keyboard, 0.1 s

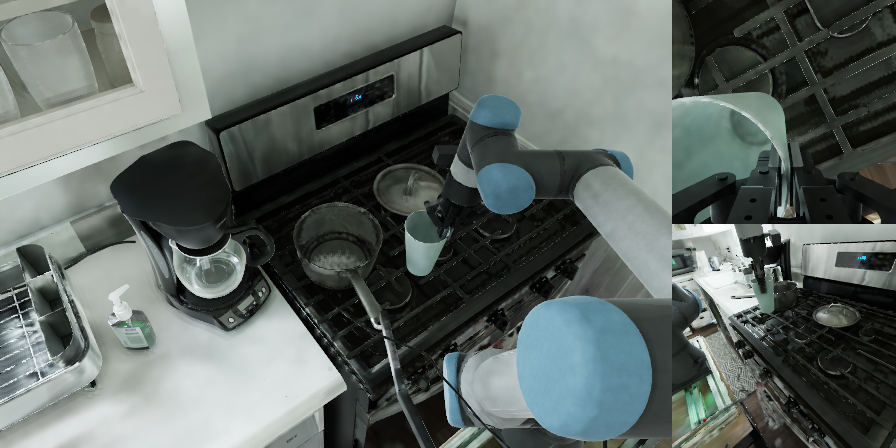R 224 784 666, -12 99 -2, 98 12 13, 4. Camera 991, 0 75 66, 100 0 0

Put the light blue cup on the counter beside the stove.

> a28 r21 s15 q8 x4
